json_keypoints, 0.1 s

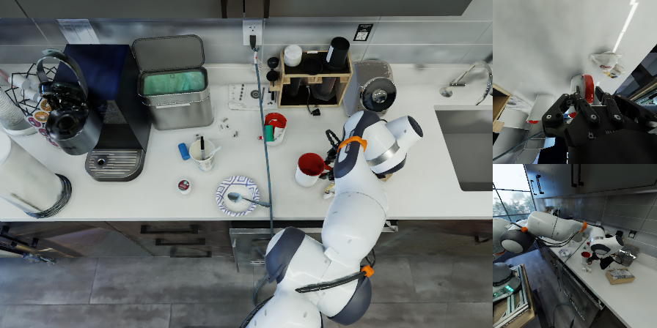R 625 -300 68, 1 53 -85, -100 2 0, 44. Camera 143 -49 1061, 45 2 -89, 3 -100 0
{"arm": {"points": [624.0, -363.6, 170.1, 657.0, -301.0, 68.1, 592.9, -299.6, 68.3]}}

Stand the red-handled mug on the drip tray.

{"arm": {"points": [624.0, -363.7, 170.1, 636.8, -300.6, 68.1, 613.1, -300.1, 68.2]}}
